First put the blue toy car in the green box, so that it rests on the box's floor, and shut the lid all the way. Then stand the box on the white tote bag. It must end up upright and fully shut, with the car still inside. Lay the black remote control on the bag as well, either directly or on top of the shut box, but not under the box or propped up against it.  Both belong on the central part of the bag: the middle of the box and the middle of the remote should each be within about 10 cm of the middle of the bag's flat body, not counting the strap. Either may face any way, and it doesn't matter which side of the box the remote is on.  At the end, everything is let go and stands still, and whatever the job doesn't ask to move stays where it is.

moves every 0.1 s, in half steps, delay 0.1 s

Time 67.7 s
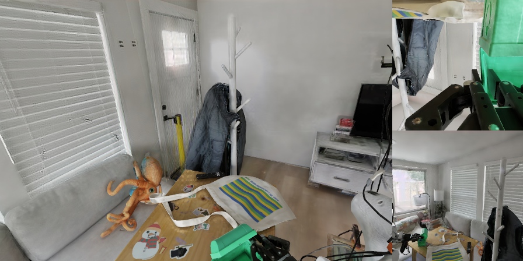C521 R535632358455508589411500455020e631533332

R505500497
R503500497
R502498499
hold
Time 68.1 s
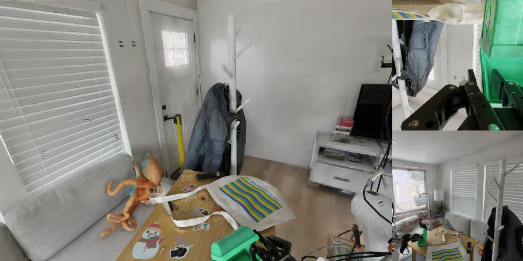C521 R535632357455509589411500455026e631533332

hold
hold
hold
R510504486491500496500
R515510473482500491500
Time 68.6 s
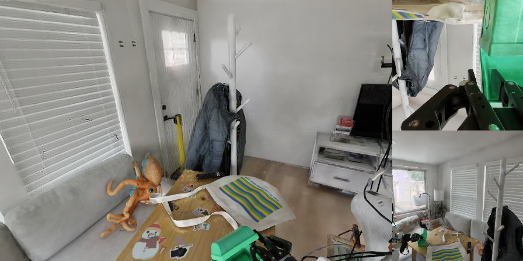C521 R535632357455509589411500455026e632533332

R520512460474498487500
R522510454470498486500
R527506451468498486500
R529504450467498485500
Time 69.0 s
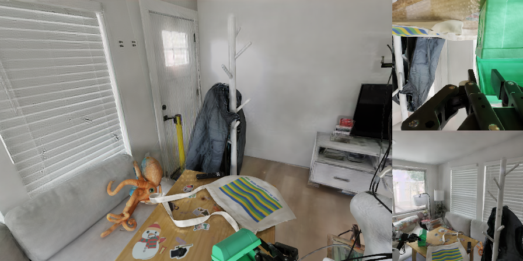C521 R538635351457524587411500455026e639533334

R533500444467498483500
R536496441469498484500
R529486452471492484500
R518478463471486484500
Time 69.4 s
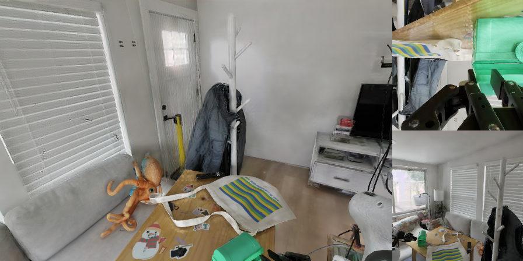C521 R543636342458542580411499454026e650535340

R504468483471476482510
R499460498472468481510
R496456507474462481513
R498456510474460481506
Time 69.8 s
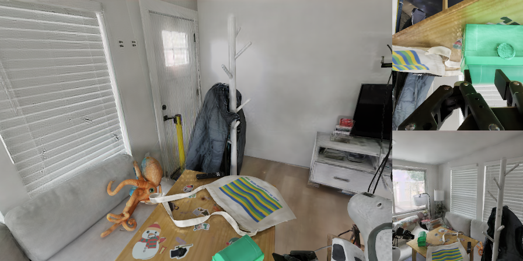C521 R542632336454558567417500444036e662540350

R498464510476458480510
R496472509477458478505
R493484511479458476508
R488492514481458477500
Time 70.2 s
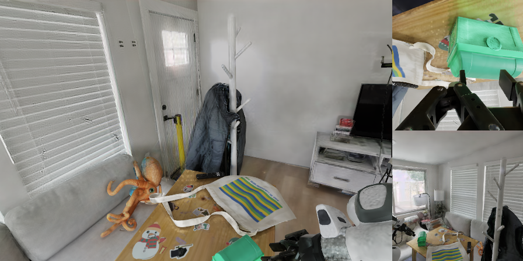C521 R540626337448571548432499427047e674549364

R486500515485458476507
R483506516488456474500
R482510516488456472508
R479510517491458471500
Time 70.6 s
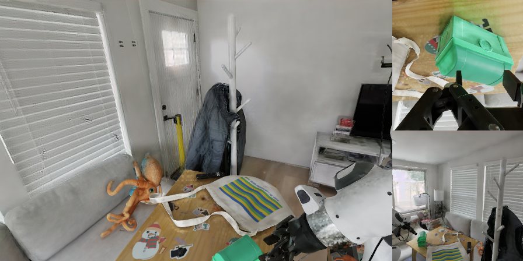C521 R537625337448581528451498413056e677556374

R474506520493458471507
R472504522495458470500e444494550
R469502523498458468508e435486545
R469504525500458467500
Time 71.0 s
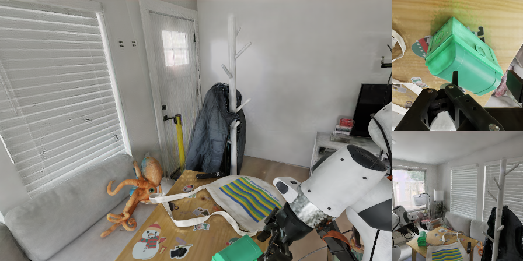C521 R535626338453588510474497404064e673559382

R470504530502460466507
R469506533507460465500
R468508535511460464508
R466508537514460462500
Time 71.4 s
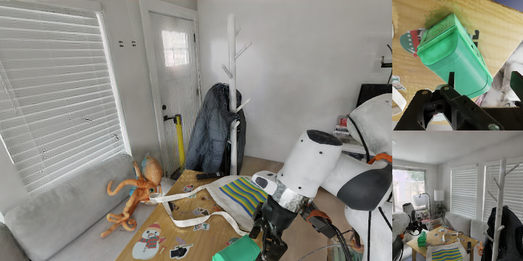C521 R532626339464593496498495400072e665560390

R466506537516462463507
R464506538518462463500
R470504536518476471500
R472502536519478474505
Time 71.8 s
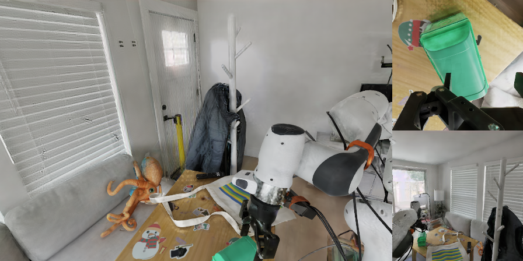C521 R528626340479597490521494402080e654557393

R476502537520478476505
R478500538520478476500e435448457
R476500539520478476500e432448452
R474498539522478477500
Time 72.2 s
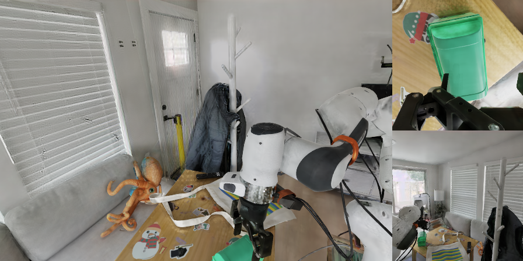C521 R526627341488599491536495407085e645554392

R474498539522480477500
R479496534521488483500
R484496531518498486500
R490494531517504490500
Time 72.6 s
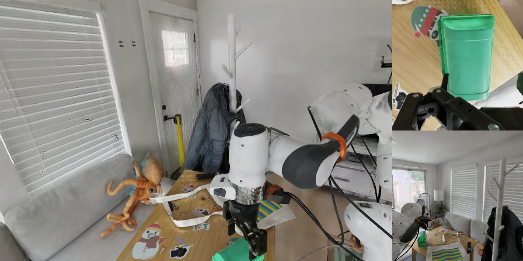C521 R524628342496600493547496412085e639550390

R493494529515506491500
R495494530514506493500
R495494528512506493500
R494496523512506495500
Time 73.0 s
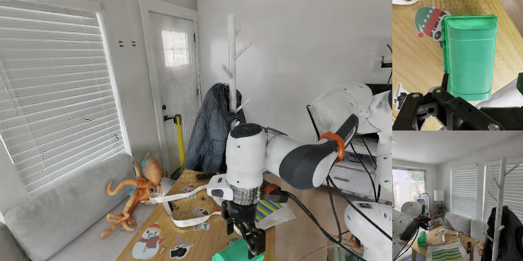C521 R524627343498600496547497412085e637549388

R494498515509506496500
R496500507505504497500
hold
hold
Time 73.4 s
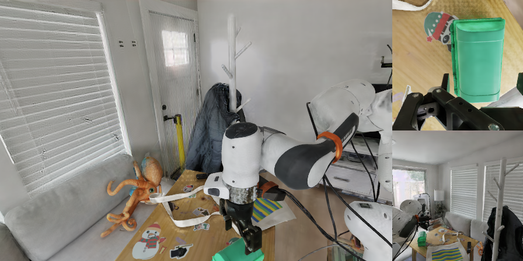C521 R523627346500600500546500411085e636547386

hold
hold
R503500497
hold
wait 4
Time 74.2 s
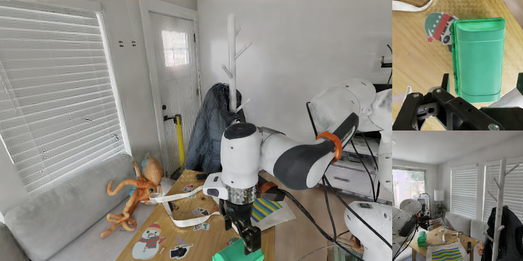C521 R522627346501600500545500411085e635546385

hold
R502502499
R502504499
R502504499
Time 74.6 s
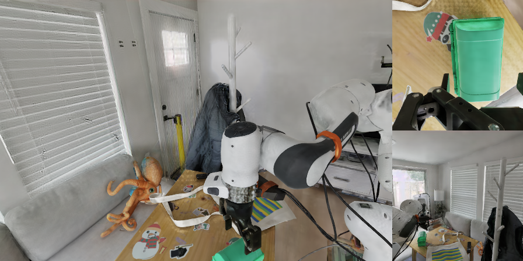C521 R523626346500600499545499411085e636547386

hold
hold
hold
hold
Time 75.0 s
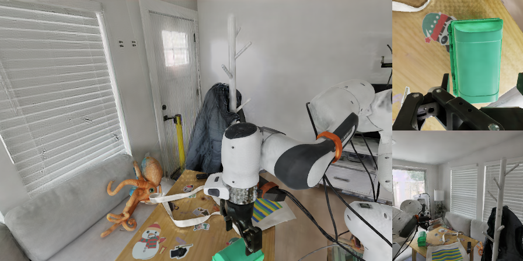C521 R523627345501600499545499411085e636547386

hold
R500520500501494502494
R500540498501490502494
R499556498501488502505
R494564500501490504510
R491564502503490505507
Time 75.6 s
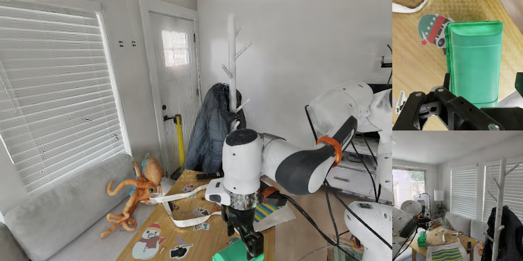C521 R524632345502600499546499411084e635547386

R490560506503492505500
R490558508503494505500
R487556509503494505500
R487554511505496503500e484480473
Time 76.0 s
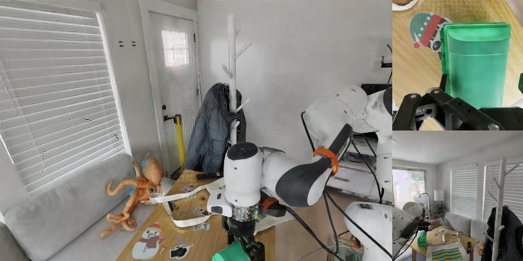C521 R525640344501600498548497412088e634548387

R485552511505496503500e483478469
R500500500500500500500
hold
hold
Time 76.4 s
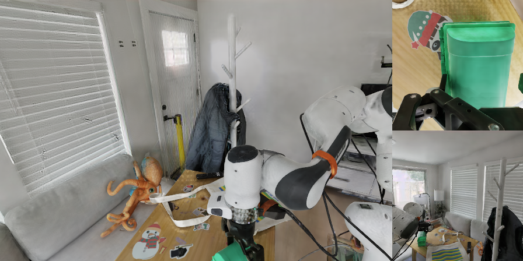C521 R524641344501600497548497412088e634548387

hold
R501500502
R500502506e500502502
R500502508e499502504
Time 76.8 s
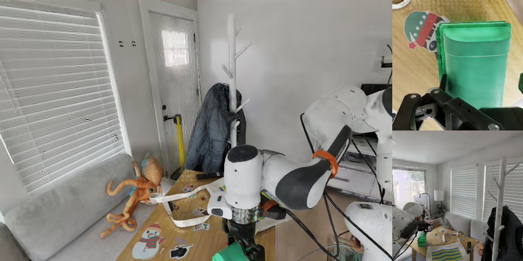C521 R525641343501600496547496412088e634548387

R499502506
R499502506
R495496511
R492490515506498501500
R489490520508498502500
R486490523508498502500
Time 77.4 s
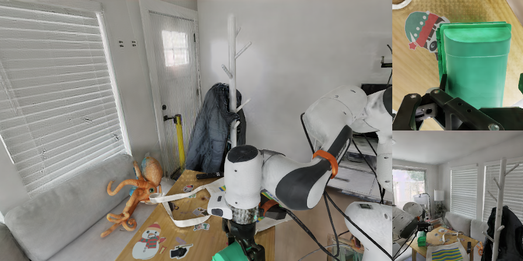C521 R525641343501600497547497412088e634548387

R486490521508498502500
R489492518506498501500
R490492516506498501500
R492492515
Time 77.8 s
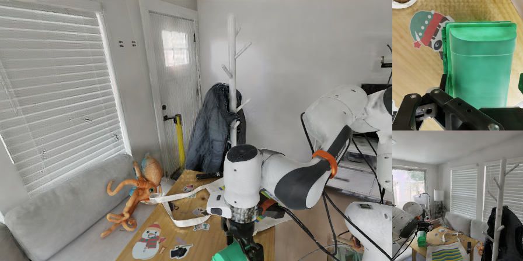C521 R524641344501600498548498412088e634547387

R493492513
R493492513
R494494509
R495496505
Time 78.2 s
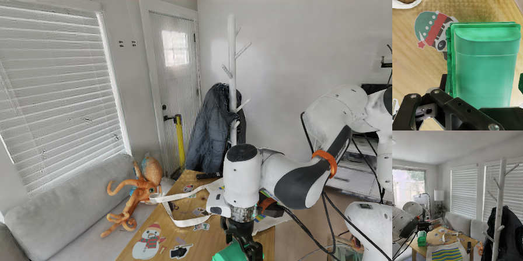C521 R524641346500600500548500412088e634547386

hold
hold
R499500496
R500500494
R499500496
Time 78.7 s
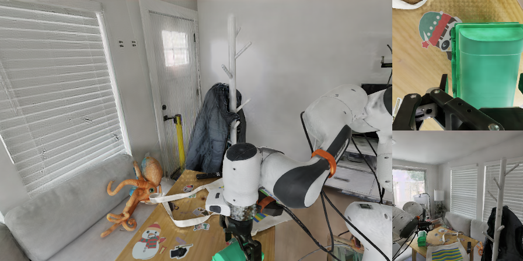C521 R523640346500600501549501413088e634547386

hold
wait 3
R500508498
R499514496
R500518494
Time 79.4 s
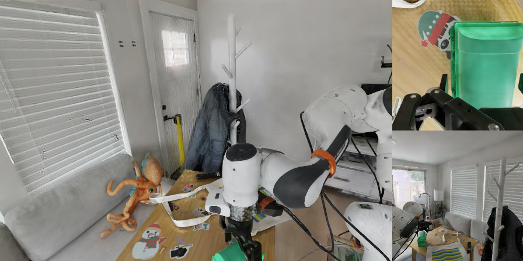C521 R523640346500600501549500413088e633547387

R500522494
R499526496
R497530495
R497532495
